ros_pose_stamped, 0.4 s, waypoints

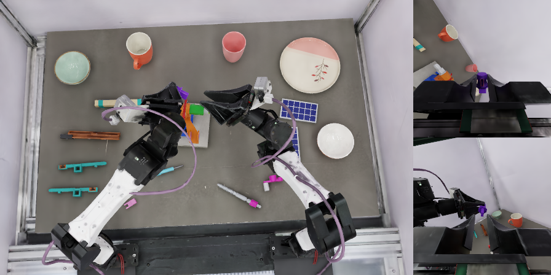R 374 -31 380, 47 78 41, 87 -33 -36, 29. L 405 69 370, 95 14 -29, 32 -38 87, 25. Camera -14 -11 1441, 26 -1 -97, -5 -100 0
right_pose: {position: {x: 0.3741, y: -0.0313, z: 0.3803}, orientation: {x: -0.516, y: -0.165, z: -0.632, w: 0.555}}
right_gripper: {position: 0.0286}
left_pose: {position: {x: 0.4049, y: 0.0689, z: 0.3703}, orientation: {x: 0.644, y: 0.478, z: 0.525, w: 0.284}}
left_gripper: {position: 0.0255}

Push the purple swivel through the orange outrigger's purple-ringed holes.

right_pose: {position: {x: 0.3837, y: -0.0220, z: 0.3886}, orientation: {x: -0.511, y: -0.161, z: -0.638, w: 0.553}}
right_gripper: {position: 0.0292}
left_pose: {position: {x: 0.4130, y: 0.0666, z: 0.4025}, orientation: {x: 0.613, y: 0.493, z: 0.539, w: 0.302}}
left_gripper: {position: 0.0000}
